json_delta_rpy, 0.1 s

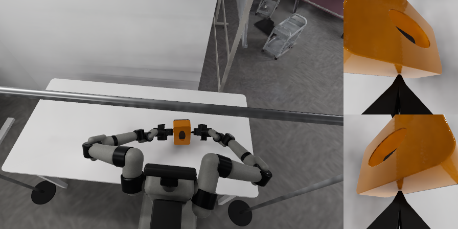R 412 -116 113, 22 80 -56, 90 5 43, 0. L 399 24 107, 34 -74 -58, -90 -8 -43, 0. Camera -191 -10 1275, 53 3 -85, 9 -100 2

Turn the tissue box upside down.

{"right": {"position": {"x": 6.4, "y": -4.5, "z": -1.1}, "rotation": {"roll": 1.0, "pitch": -7.4, "yaw": 1.2}}, "left": {"position": {"x": 2.6, "y": -4.5, "z": -0.8}, "rotation": {"roll": 1.1, "pitch": -7.4, "yaw": 2.1}}}
